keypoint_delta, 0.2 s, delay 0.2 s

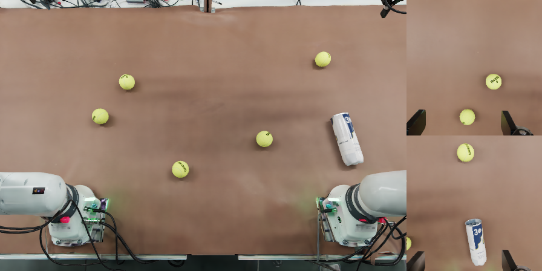R 565 586 568, 3 99 -14, 100 -3 1, 85. L -472 590 638, 2 100 6, 100 -3 9, 85. Camera 1047, -1 95 32, 100 1 0

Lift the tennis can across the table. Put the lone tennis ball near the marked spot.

R507556465500498488500499494 L517554477501500501500500516
